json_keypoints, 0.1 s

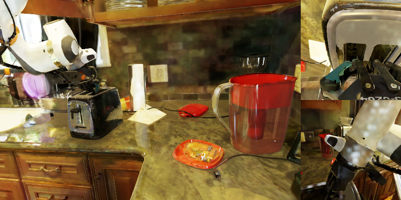R 465 469 174, 38 29 -88, -62 79 -1, 20. Camera 239 -404 372, 50 82 -27, 84 -53 -6
{"arm": {"points": [419.4, 433.9, 279.8, 477.1, 452.8, 174.3, 452.1, 484.5, 174.0]}}

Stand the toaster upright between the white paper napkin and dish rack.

{"arm": {"points": [420.4, 438.6, 274.2, 473.5, 467.0, 169.9, 461.2, 482.8, 169.9]}}
